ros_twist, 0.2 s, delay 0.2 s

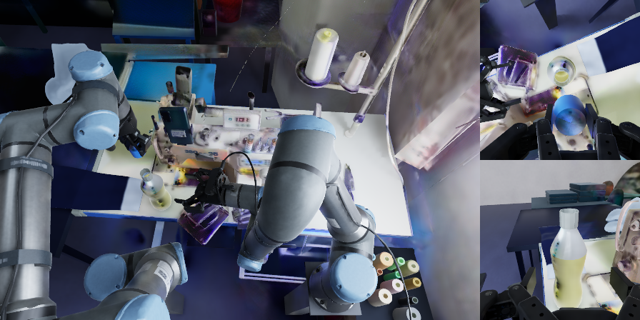R 280 169 197, 24 94 -25, 97 -25 -1, 88. L 329 276 354, 0 0 -100, 43 90 0, 41. Camera -125 -21 1065, 51 0 -86, 0 -100 1

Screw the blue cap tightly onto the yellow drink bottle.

right_twist: {linear: {x: 0.001, y: 0.007, z: -0.013}, angular: {x: -0.05, y: 0.01, z: -0.01}}
right_gripper: {position: 0.087}
left_twist: {linear: {x: 0.003, y: 0.001, z: -0.002}, angular: {x: -0.02, y: -0.01, z: 0.22}}
left_gripper: {position: 0.001}
